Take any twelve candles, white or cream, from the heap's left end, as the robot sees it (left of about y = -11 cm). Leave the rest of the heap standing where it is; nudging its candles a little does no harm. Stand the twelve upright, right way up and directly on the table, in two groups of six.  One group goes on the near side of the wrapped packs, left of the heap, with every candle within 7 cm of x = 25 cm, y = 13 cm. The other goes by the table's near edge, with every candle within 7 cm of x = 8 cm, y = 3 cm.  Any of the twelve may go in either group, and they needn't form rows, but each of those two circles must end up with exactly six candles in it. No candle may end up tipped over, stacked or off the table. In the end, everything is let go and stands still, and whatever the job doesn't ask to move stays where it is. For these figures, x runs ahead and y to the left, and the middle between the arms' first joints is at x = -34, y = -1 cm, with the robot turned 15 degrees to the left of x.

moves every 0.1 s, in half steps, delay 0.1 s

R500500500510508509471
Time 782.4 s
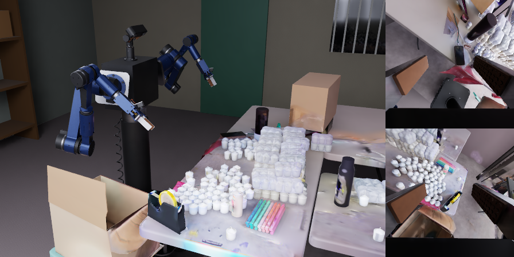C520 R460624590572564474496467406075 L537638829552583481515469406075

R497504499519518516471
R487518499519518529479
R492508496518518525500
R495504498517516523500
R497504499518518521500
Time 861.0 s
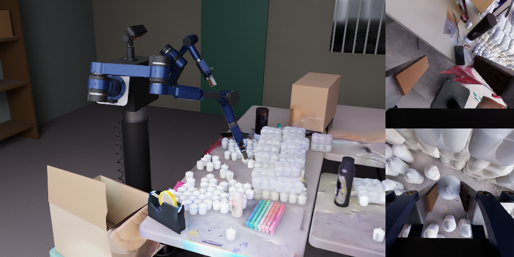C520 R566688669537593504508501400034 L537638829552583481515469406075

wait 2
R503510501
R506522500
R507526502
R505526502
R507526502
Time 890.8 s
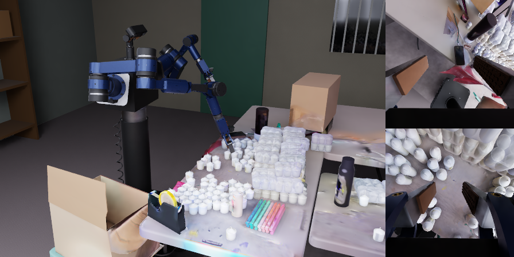C520 R546676663536593507517501401047 L537638829552583481515469406075

R463444446
R467450452
R483470472
R497490491
hold
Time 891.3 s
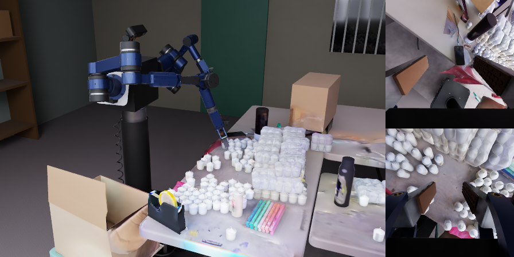C520 R539664651537593506516501401047 L537638829552583481515469406075

hold
hold
hold
hold
hold
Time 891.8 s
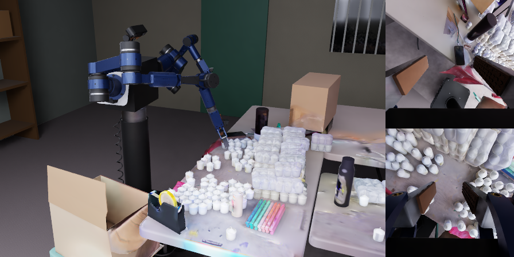C520 R539664652537593506516501401047 L537638829552583481515469406075

hold
hold
hold
hold
hold
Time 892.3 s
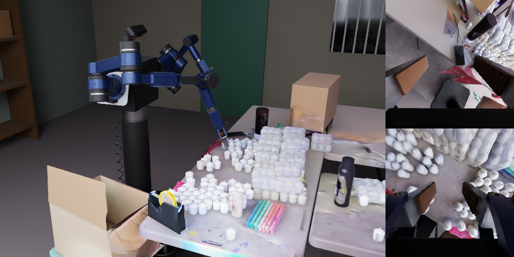C520 R539664652537593506516501401047 L537638829552583481515469406075

hold
hold
hold
hold
hold
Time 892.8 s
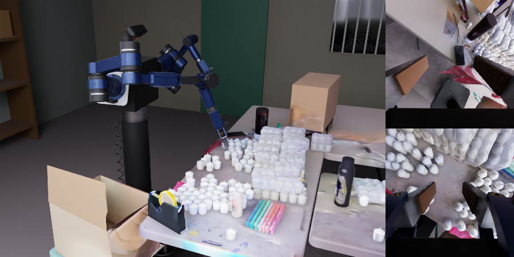C520 R539664652537593506516501401047 L537638829552583481515469406075

done
